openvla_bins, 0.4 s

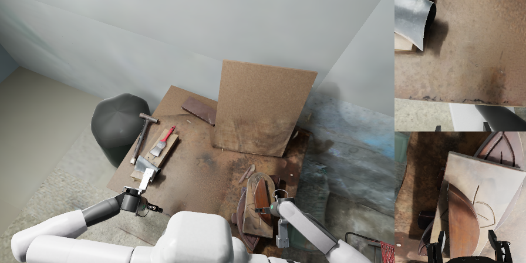R 320 365 1081, -3 31 95, -100 4 -5, 70. L -213 370 1111, 17 45 88, 96 13 -25, 69. Camera 1260, 2 -49 -87

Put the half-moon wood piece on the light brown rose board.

129 116 106 128 128 128 255 128 128 128 128 128 128 253
